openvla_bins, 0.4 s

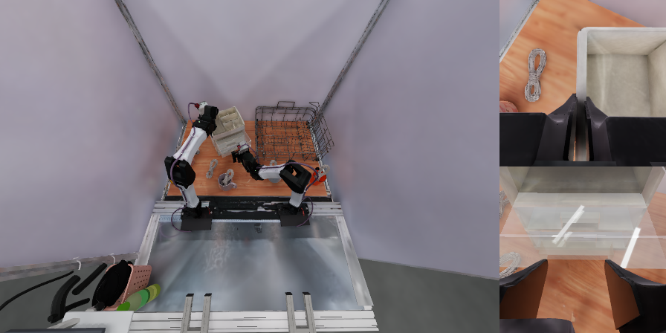R -83 -103 937, -47 -72 50, 88 -41 23, 64. L -270 -264 902, -39 -44 81, 89 -39 22, 8. Camera 936, 2 -47 -88

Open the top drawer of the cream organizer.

129 127 129 126 128 128 180 128 128 128 128 128 128 0
